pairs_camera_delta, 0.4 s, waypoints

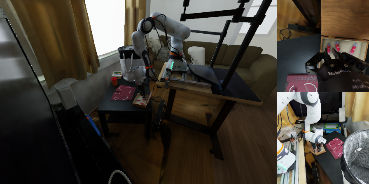R 63 48 1214, 27 82 50, -19 55 -81, 28. Camera 744, 0 -83 -55

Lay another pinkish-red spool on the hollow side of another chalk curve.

position x=-4 y=+6 z=+3 rotation rx=+0.0 ry=+0.0 rz=+1.8 grip=-1
